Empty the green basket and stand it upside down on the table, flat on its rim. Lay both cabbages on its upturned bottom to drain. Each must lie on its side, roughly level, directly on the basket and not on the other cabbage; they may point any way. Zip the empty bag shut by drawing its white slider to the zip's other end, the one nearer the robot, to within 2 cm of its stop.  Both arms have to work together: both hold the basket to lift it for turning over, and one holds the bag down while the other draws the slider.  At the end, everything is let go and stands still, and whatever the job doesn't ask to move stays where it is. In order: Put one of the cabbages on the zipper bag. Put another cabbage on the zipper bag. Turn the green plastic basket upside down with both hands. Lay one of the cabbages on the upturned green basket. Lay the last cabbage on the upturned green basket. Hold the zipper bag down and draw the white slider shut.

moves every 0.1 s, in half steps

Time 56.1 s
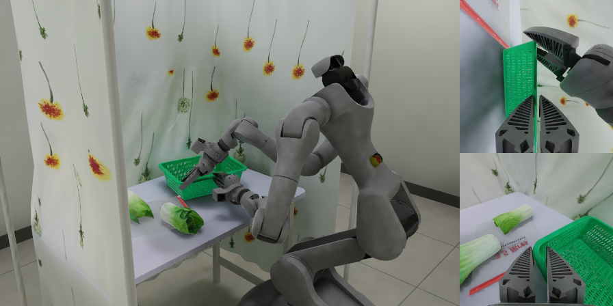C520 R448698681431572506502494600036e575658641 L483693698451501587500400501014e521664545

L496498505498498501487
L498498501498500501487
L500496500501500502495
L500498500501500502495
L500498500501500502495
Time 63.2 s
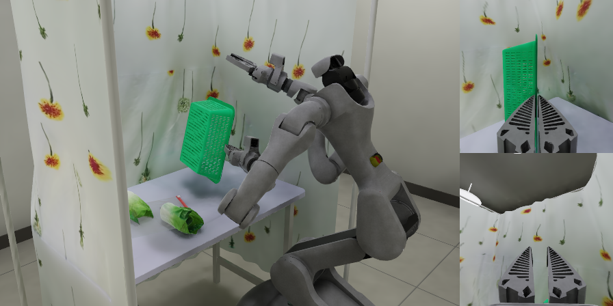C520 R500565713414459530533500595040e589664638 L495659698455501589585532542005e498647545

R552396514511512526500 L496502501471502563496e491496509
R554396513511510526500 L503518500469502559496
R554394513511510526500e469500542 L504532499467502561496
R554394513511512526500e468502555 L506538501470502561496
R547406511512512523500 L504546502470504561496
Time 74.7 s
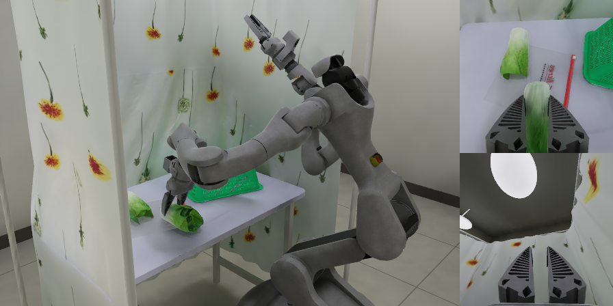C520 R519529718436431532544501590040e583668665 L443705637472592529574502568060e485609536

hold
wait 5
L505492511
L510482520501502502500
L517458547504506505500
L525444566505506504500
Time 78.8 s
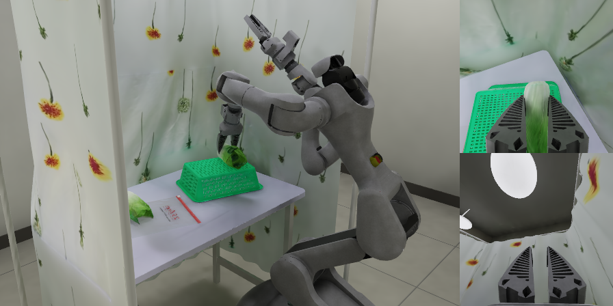C520 R519529718436431532544501590040e583668665 L494682745485592537593501537060e508574637

L499500498500500500525
L500500500500500500525
L500500500500500500515
hold
hold
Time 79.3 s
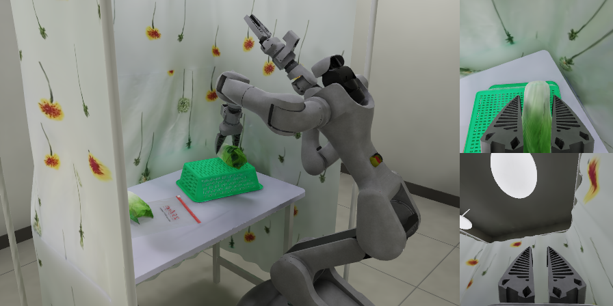C520 R519529718436431532544501590040e583668665 L494682744485592537593501537082e507574636

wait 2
L502490499501500502500
L502480496
L502452496508498501500
L504434495512498503500
L487428482512496503500
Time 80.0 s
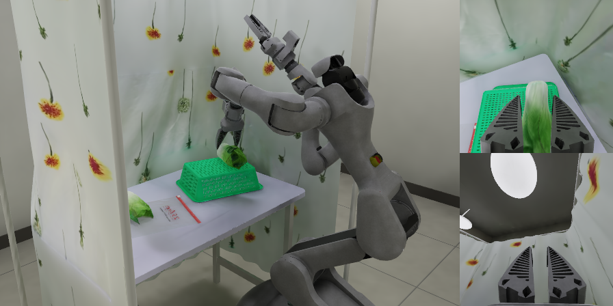C520 R519529718436431532544501590040e583668665 L495674742482590541593502537082e501569630

L476430470512496503500
L452446453510494503500e458446432
L432464440507492503500e461450429
L414478431506488501505
L408492423504488499505
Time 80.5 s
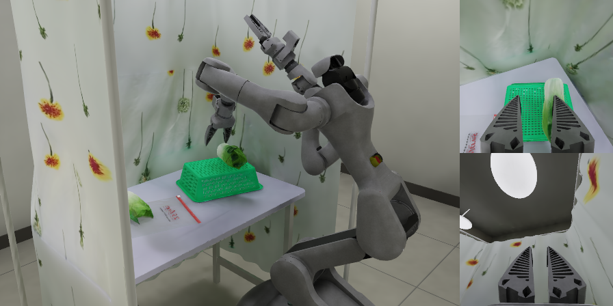C520 R519529718436431532544501590040e583668665 L481667728478587544591502542085e490560613

L403506420503488500506
L406510420504488502500
L406512420504488502505
L406512420503488500500e472498424
L404514421504488499505e476502426
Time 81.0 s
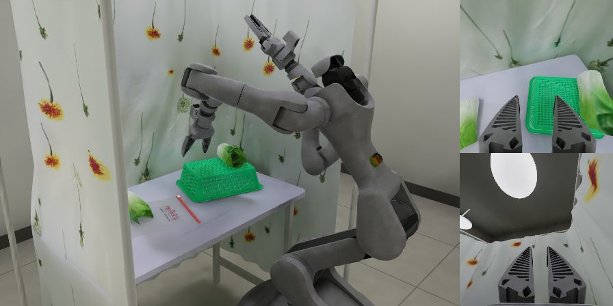C520 R519529718436431532544501590040e583668665 L457672706473586542586502550092e480561594

L404510421504488499500
L406512420503488500505
L406514417503490500500
L407516419503490500505
L406518417503488500500
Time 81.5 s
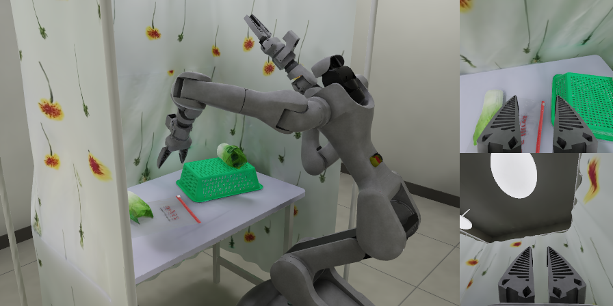C520 R519529718436431532544501590040e583668665 L434677686469585542582502557098e476564578

L406518417503488500500
L406520417501488502500
L408526416501488502500
L409532418503490500500e495534455
L419534425502490499500e495534462
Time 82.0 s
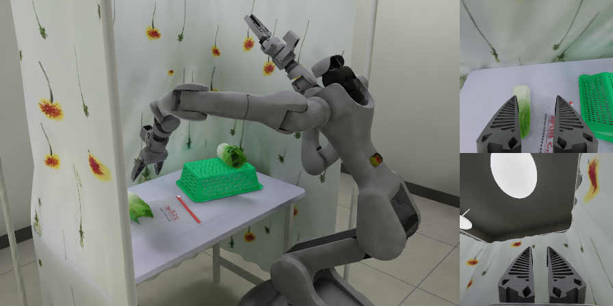C520 R519529718436431532544501590040e583668665 L411683667464584540577502564099e475570567

L431536431500490497500
L453526452500494500500
L468516466500496500500
L485508486
L492502496
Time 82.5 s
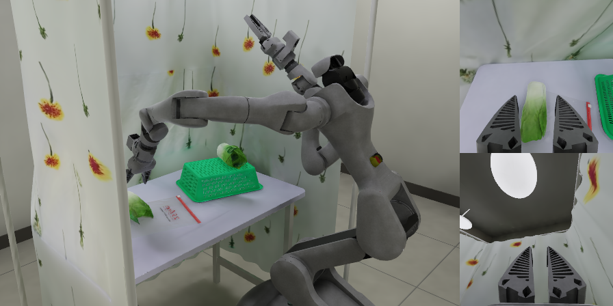C520 R519529718436431532544501590040e583668665 L403688658463584539574501567099e474573564

hold
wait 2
L498508504
L496516505498500497500
L489532513494502495500
L487546517489502491500
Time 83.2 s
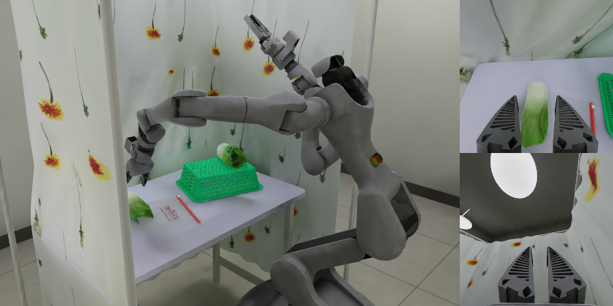C520 R519529718436431532544501590040e583668665 L400693659466586537575502567099e474575570

L487558519487502489500
L489560523490504490500
L492556520491504491500
L492550516494502495500
L495540511495500496500
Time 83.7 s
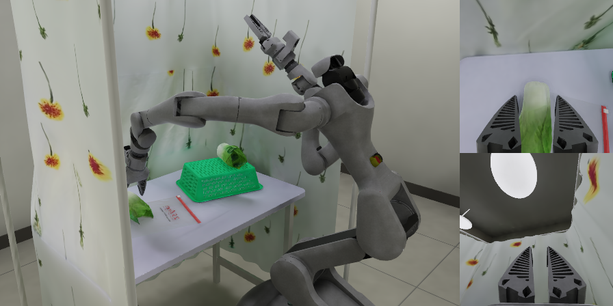C520 R519529718436431532544501590040e583668665 L397705663472591531576501565099e473581589

L496532505
L498522504
L498516501
L498508501500502500495
L498502501500502500495
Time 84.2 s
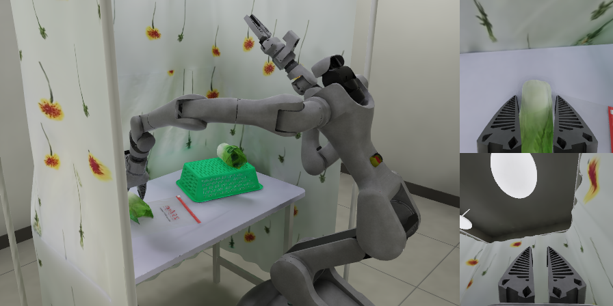C520 R519529718436431532544501590040e583668665 L397709664474592530576501565095e473584594

L497498502500500500492
L498498501498500501492
L500500500498500501492
L500500500500500500492
L501498502500500500492
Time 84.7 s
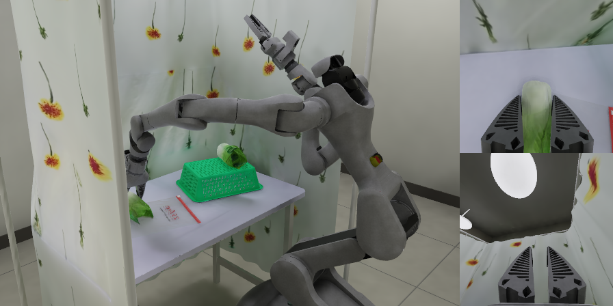C520 R519529718436431532544501590040e583668665 L397709664473592530576501565079e474584594

L500500500500500500492
L500500500500500500492
L500498500500500500492
L500498500500500500492
L500500500500500500495
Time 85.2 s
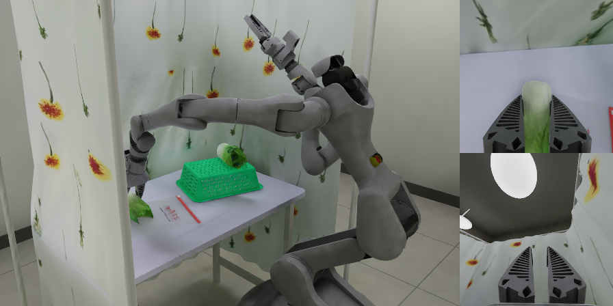C520 R519529718436431532544501590040e583668665 L397709664473592530576501565072e474584594

L500500500500500500495
L500500500500500500506
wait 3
L500496500
L500494500
L500492500
L500490500
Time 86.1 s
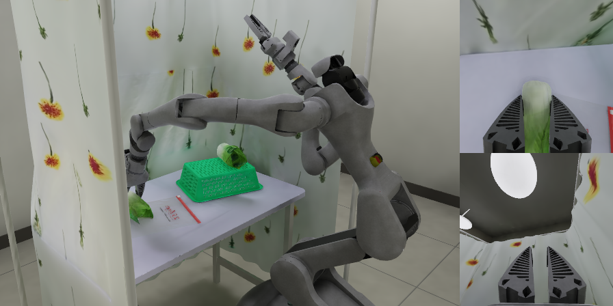C520 R519529718436431532544501590040e583668665 L397708664473592530576501564072e474584594

L498494501
hold
hold
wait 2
L510490510
L517480517
